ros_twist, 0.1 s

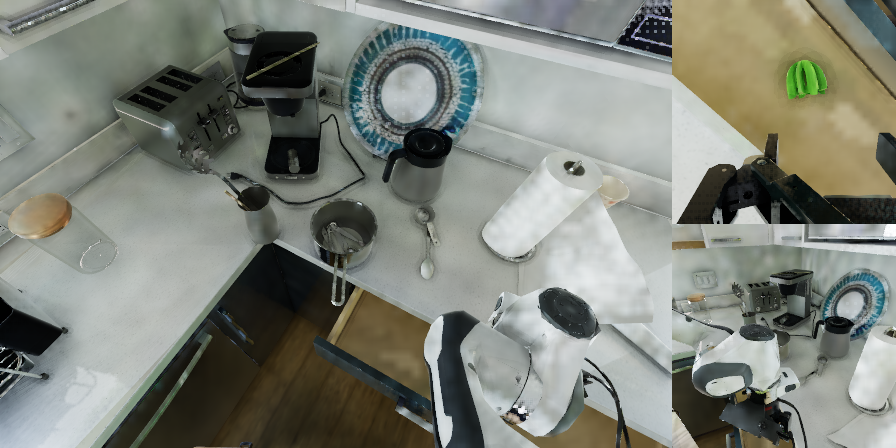R 311 -326 39, -1 -1 -100, -31 95 0, 73. Camera 175 -42 763, 56 3 -83, 4 -100 0

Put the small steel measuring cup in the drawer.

twist: {linear: {x: 0.065, y: 0.010, z: 0.015}, angular: {x: 0.00, y: 0.00, z: 0.00}}
gripper: {position: 0.073}
